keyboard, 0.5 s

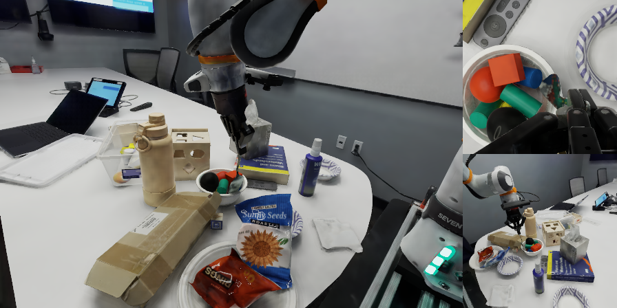R 41 245 540, 27 95 17, 45 3 -89, 3. Camera 444, 2 43 90, 100 -6 0

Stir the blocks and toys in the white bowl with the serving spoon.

> d1 f2 s2 i1 j1 x3
